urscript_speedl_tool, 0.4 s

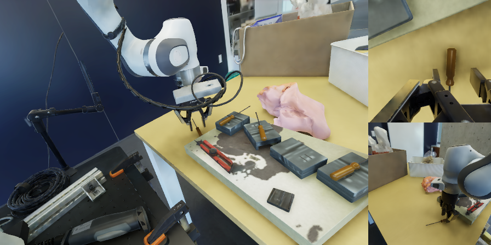R -28 344 560, 0 100 0, -98 0 -19, 45. Camera 377, -11 49 86, 97 22 0

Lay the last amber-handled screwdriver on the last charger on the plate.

speedl(in_tool([-0.001, 0.000, 0.021, 0.02, 0.01, -0.01]), a=5)
rq_move(149)
